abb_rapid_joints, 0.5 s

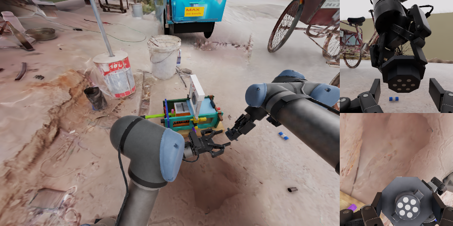R joints -86 -93 -100 -99 122 112, 411 -268 251, -36 51 -78, -79 28 54, 66. L joints -113 -138 -112 90 42 -19, 401 -233 235, 27 -93 23, -96 -27 4, 66. Camera 94 4 750, 66 6 -75, 6 -100 -3
T_ROB_R: MoveAbsJ [-86.2,-93.4,-100.1,-99.0,122.1,112.1], vmax, fine, tool0;
T_ROB_R: g_MoveTo 66.3;
T_ROB_L: MoveAbsJ [-113.4,-138.1,-111.8,90.0,41.9,-18.7], vmax, fine, tool0;
T_ROB_L: g_MoveTo 66.0;

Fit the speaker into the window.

T_ROB_R: g_MoveTo 26.8;
T_ROB_L: MoveAbsJ [-115.2,-138.4,-109.4,87.2,43.5,-17.8], vmax, fine, tool0;
T_ROB_L: g_MoveTo 62.3;
